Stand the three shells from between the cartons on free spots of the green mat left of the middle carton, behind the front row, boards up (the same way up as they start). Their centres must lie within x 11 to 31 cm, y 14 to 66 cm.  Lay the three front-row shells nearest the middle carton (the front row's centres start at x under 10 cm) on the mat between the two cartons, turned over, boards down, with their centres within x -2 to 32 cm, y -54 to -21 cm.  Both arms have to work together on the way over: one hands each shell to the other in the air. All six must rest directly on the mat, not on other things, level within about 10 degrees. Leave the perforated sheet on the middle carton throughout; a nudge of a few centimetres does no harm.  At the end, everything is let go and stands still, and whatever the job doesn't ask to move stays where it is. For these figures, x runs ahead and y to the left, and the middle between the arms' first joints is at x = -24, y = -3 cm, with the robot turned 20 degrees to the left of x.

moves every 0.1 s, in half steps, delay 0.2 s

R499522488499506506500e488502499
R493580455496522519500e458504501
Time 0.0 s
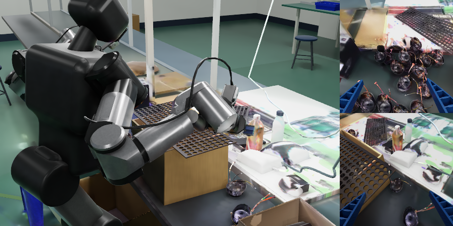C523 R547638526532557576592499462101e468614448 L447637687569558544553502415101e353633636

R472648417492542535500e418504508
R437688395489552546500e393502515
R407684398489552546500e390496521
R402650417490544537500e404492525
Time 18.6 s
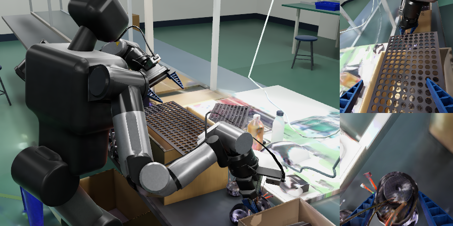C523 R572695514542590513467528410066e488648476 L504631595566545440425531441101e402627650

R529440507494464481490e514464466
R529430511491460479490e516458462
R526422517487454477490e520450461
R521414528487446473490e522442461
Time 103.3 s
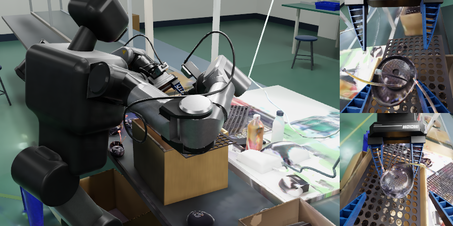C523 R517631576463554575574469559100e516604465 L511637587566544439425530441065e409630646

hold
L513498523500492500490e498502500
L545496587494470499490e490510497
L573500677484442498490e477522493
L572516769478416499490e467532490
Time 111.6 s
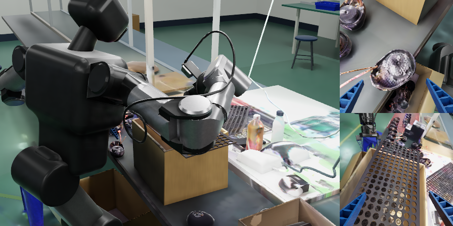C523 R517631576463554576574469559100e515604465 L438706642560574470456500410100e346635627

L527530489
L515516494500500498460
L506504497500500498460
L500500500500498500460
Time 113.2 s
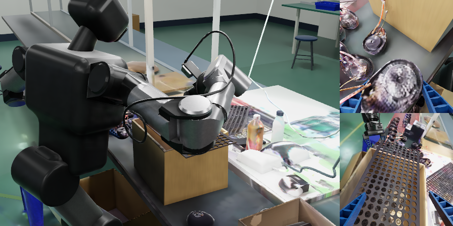C523 R517631576463554576574469559100e515604465 L453689647574565483469511406079e346636627

L553412552511478473490
L553410552511478473490
L554408552511478471490
L554406552511478471490
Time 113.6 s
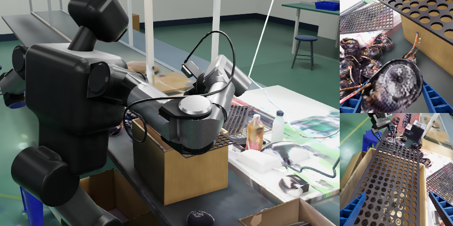C523 R517631576463554576574469559100e515604465 L462673657586552498486521403079e347637626

L554408550511478473490
L554406550513478472490
L552408548511480473490
L545422541509482475490
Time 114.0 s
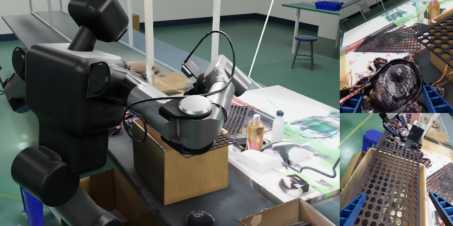C523 R517631576463554576574469559100e515604465 L474653669593531519510530405079e353643625

L538434534508486479490
L522464516503492490490
L507486505
hold
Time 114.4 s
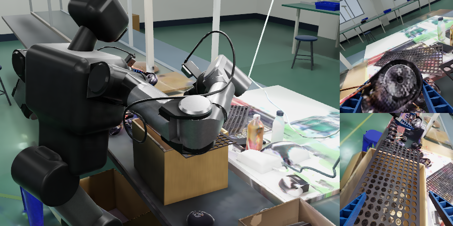C523 R517631576463554576574469559100e515604465 L481640676594517530523532408079e361649625

hold
hold
R498500502500500504500e500502500
R493498507502506514500e498506498
R485494512502514530500e494512497
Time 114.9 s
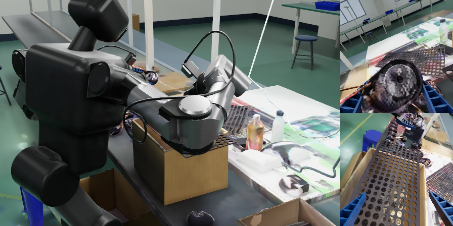C523 R517631576462554576574469559100e515604465 L481640676594517530524532408079e362650625

R474492515501520544500e489518493
R470490520501524556500e485522492
R468488522498528569500e483526492
R473484523497530579500e481528490
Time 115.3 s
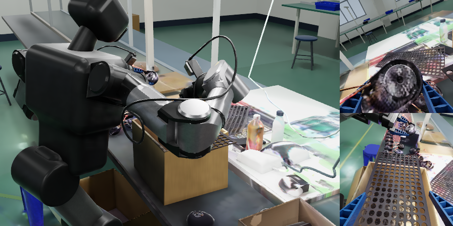C523 R513628579459541582588493547100e513607464 L481640676594517530524532408079e363650625

R479480525498532587500e477530489
R486480522497532593500e473532489
R492482519495530597500e471532489
R502486518494530599500e471530489
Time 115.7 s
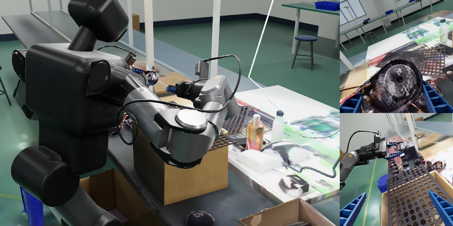C523 R509624584461520590586542528100e509612462 L481640676594517530524532408079e363650625

R510490515493528597500e469528490
R516496512495524595500e469526492
R519500508497522591500e471524491
R521506506496520583500e471522493
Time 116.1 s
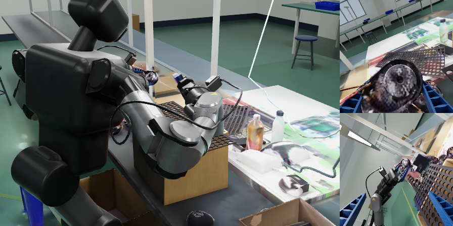C523 R510620588477498597532594510100e503619460 L481640676594517530524532408079e363650625

R519510504496516571500e475518495
R514512502499512559500e479514496
R510510501499508544500e486510498
R506508499499504526500e490506499
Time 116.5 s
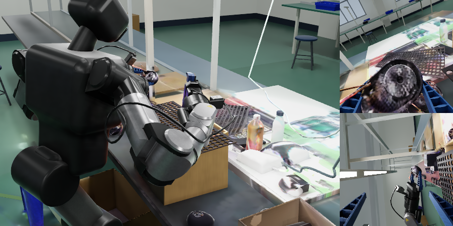C523 R515621589492491599481598507100e498622459 L481640676594517530524532408079e363650625

R502504500501502510500e496502498
hold
hold
hold
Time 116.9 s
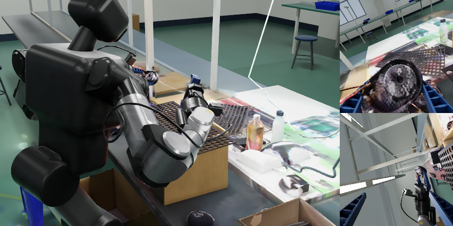C523 R516621589495490599470595508100e496623458 L481640676594517530524532408079e363650625

hold
L507496495500502498490e500498504
L527486477493508491490e509496511
L554476449484514484490e518496518
L574466425477520479490e527494525
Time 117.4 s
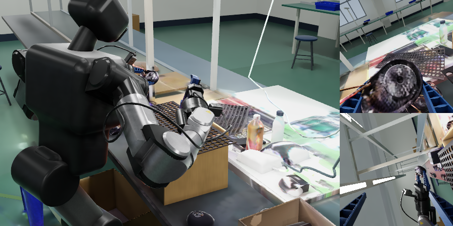C523 R516622589495490599470595508100e496623458 L484638674595515528523529407079e364649626

L587456401471526475490e536490532
L589452383464530472490e540488535
L587452367460534472490e545484539
L576458358455538477490e549478541
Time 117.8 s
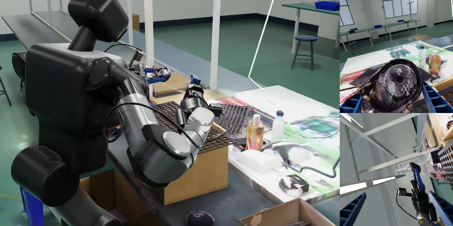C523 R516622589495490599470595508100e496623458 L500629655600499510510505401079e371647632

L563462356451540482490e551474540
L550470359450538488490e551472538
L537482369453538493490e549468537
L524490380455536497490e544466535
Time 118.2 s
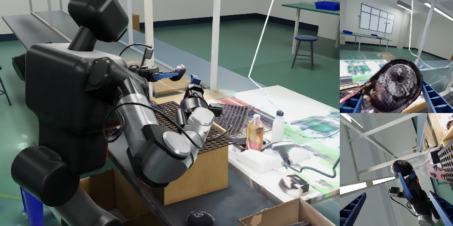C523 R516622589495490599470595508100e496623458 L514620626598483486481468407079e380643639

L515502402458532503490e542468527
L506506417462528504490e535468524
L502512435470522506490e529470521
L499514454473518507490e524476515
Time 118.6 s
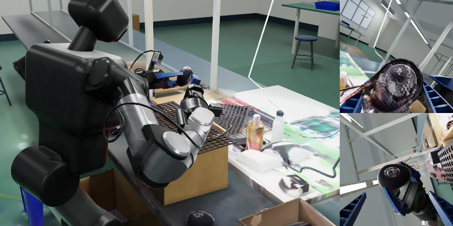C523 R516622589495490599470595508100e496623458 L517618605592475470461442428079e388637645

L498512470481512506490e516480512
L498510484490506503490e509488507
L499506494e504494504
L500506502
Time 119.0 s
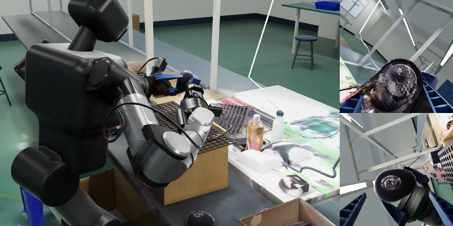C523 R516622589495490599470595508100e496623458 L517619598590473465457431442079e392633648

L500504504
L500504502
hold
L500504502
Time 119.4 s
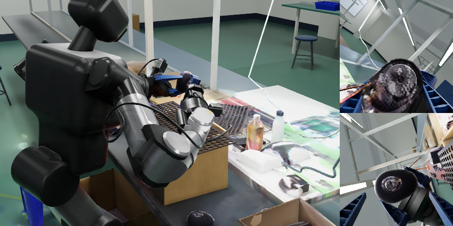C523 R516622589495490599470595508100e496623459 L517619597590473465457430443079e393632648

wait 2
R500498514e513502509
R499494546e540510530
R494488569e560514545
R491488559e551510542
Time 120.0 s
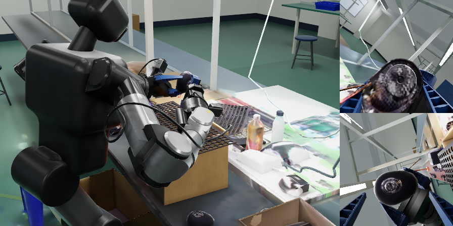C523 R516622593496491600469595508100e499624461 L517620597590473465457430442079e393632648

R491492527e525504521
R497496506
hold
hold
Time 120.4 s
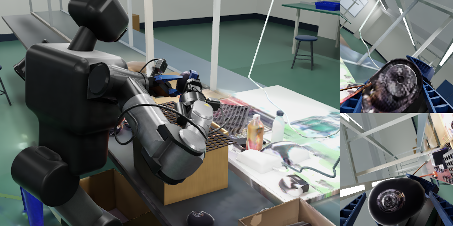C523 R515621600495490599470595508100e506626466 L517620597590473465457430442079e393632648

hold
R500498500500500500460
R500498500500500500460
R500500500500500500460
R498500500500500500460
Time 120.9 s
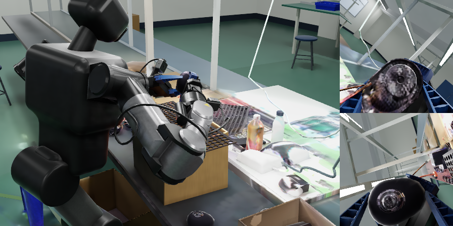C523 R515621600495491599470595508082e506625466 L517620597590474465457430442079e393632648

R498500500500500500460
R498500500500500500460
hold
hold
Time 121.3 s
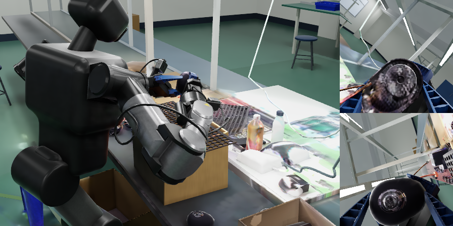C523 R515620600496491599470595508082e506625466 L517620598590474465457430442079e393632648

hold
hold
L500500500500500500523
L500500500500500500523
L500500500500500500519
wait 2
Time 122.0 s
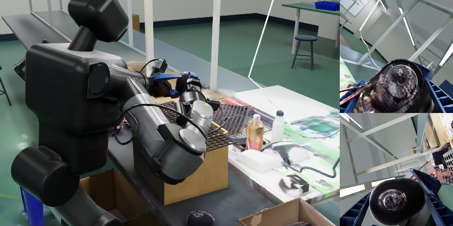C523 R515620600495491599470595508082e506625466 L517620598590474465457430442099e393632648

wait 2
L496486519
L492474535
L491466543
L491468541
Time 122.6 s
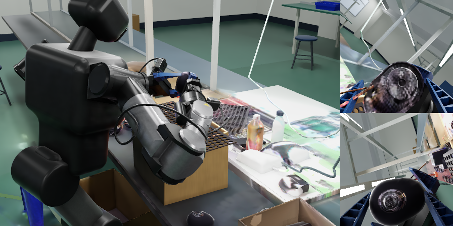C523 R515620600495491599470595508082e506625466 L516618600590474466458430443100e392630650

L495482523
L499496506
hold
hold
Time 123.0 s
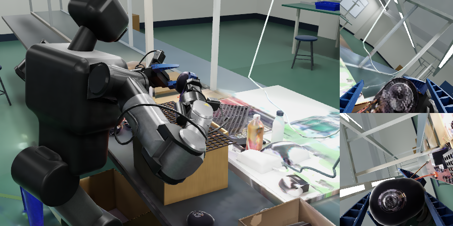C523 R515620600495491599470595508082e506625466 L515613607590473465457430443100e390622653

hold
R514504496499502494490e500498498
R547514488497510476490e495496495
R593528473493520457490e488496487
R633540450485528439490e480494482
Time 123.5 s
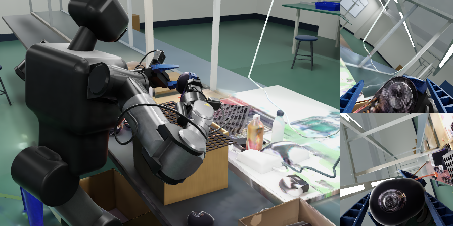C523 R517621600496491600474596508082e506625465 L515614606590474465457430443100e390622654

R664552424477534428490e475492477
R681560396469538425490e471490475
R686564367459538428490e469488474
R677562342452536433490e469486475
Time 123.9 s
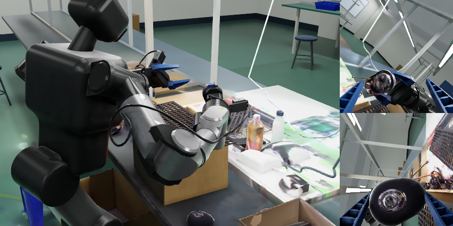C523 R545631588514501599521598496082e502624462 L515614606590474465457430442100e390622654

R659554330451534441490e469486477
R630544338454530455490e474488481
R593532364464522468490e480490484
R552516413478514482490e487492491
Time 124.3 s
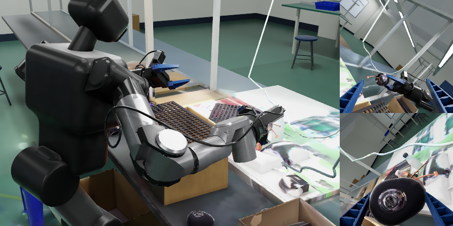C523 R579643557542520588556571457082e497622458 L515614606590474465457430442100e390622654

R520506463491506495490e494496497
R503500494
hold
hold
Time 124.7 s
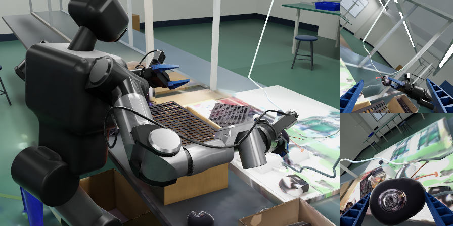C523 R588647542552527581559557443082e494620456 L515614606590474465457430442100e390622654

hold
R497512506494498499490e504494500
R482554516477492497490e514482498
R459606525457480495490e524468499
R436648520441470495490e534458502
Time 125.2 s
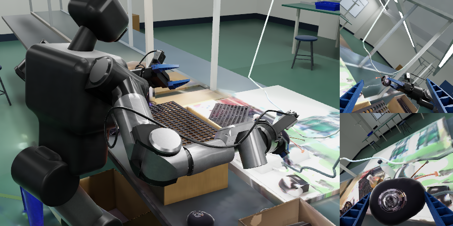C523 R588649543551530580560554442082e495619456 L515614606590474465457430442100e390622654

R420666501434464490490e539450503
R405666479432458488490e539446505
R400654457436456489490e537446510
R409624446447458492490e534452512
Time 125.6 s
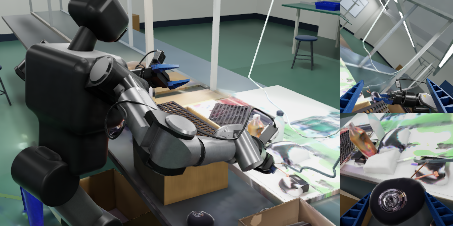C523 R575678544538559571576524440082e502611457 L515614606590474465457430442100e390622654

R425592446459464495490e525462511
R451554463475476497490e515476508
R478520484490490499490e506490503
R494504497
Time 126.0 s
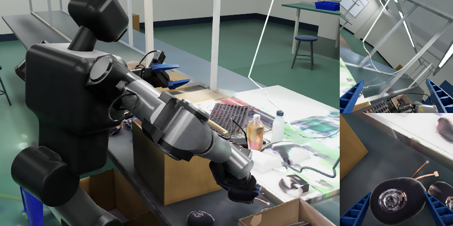C523 R559702533525580555591500459082e507603458 L515614606590474465457430442100e390622654

hold
hold
hold
R500512502
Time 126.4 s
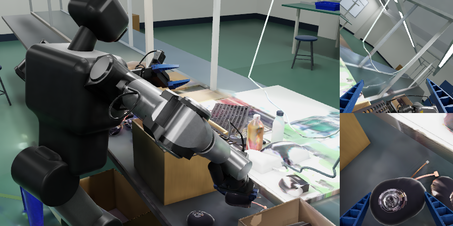C523 R558703533524580555592499460082e508602459 L515614606590474465457430442100e390622654

R500524504
R501530506
R503522506
R503522506
R503526506
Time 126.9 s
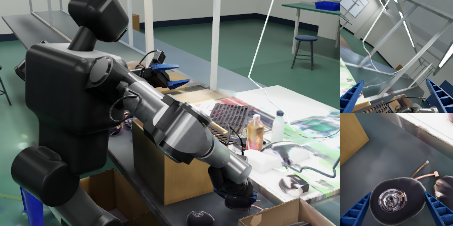C523 R558707534524580555592499461082e508606460 L515614606590474465457430442100e390622654

R500528504
R503528506
R503528506
R503520506
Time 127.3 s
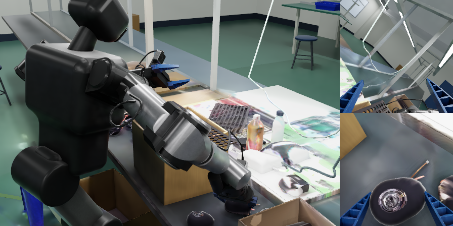C523 R558712534524580555592499461082e508611461 L515614606590474465457430442100e390622654

R500508502500500500520
R498506496498500500520
R498504496498500500517
hold
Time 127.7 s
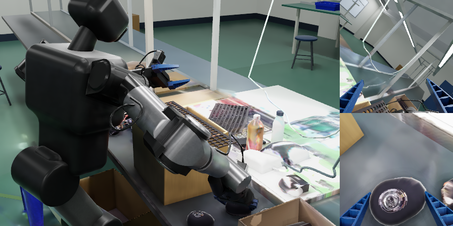C523 R559715535524580555592499461091e508614462 L515614606590474465457430442100e390622654

hold
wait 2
R498490496
R497478494
R497472490
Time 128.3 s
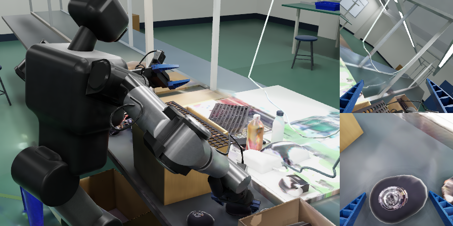C523 R558714535524580554592499461100e508613461 L515614606590474465457430442100e390622654

R497470490
R497476490
R497476490
R497472490
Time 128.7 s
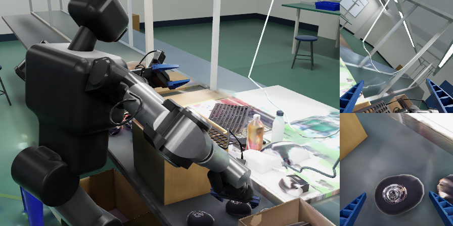C523 R558709533524580554592499461100e508607460 L515614606590474465457430442100e390622654

R497472490
R497472488
R497476488
R499486494
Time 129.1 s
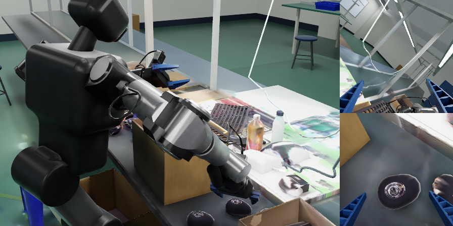C523 R557703532524580554592499461100e508602459 L515614606590474465457430442100e390622654

R500496498
hold
hold
hold
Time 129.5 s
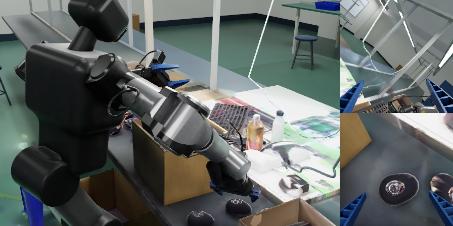C523 R557702531524580554592499461100e507600458 L515614606590474465457430442100e390622654

hold
hold
hold
hold
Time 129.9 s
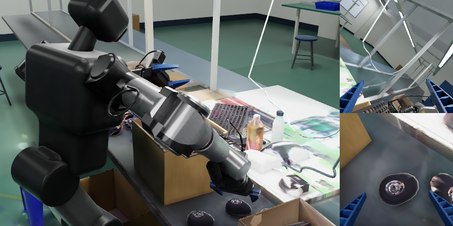C523 R557702531524580554592499461100e507600458 L515614606590474465457430442100e390622654

hold
hold
hold
hold
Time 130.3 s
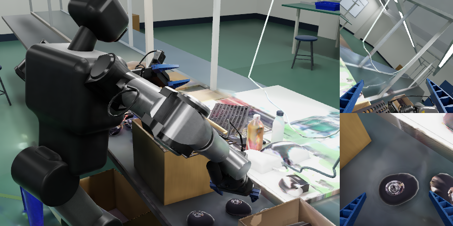C523 R557702531524580554592499461100e507600458 L515614606590474465457430442100e390622654

hold
hold
hold
hold
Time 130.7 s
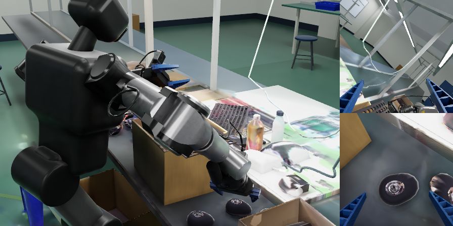C523 R557702531524580554592499461100e507600458 L515614606590474465457430442100e390622654

done
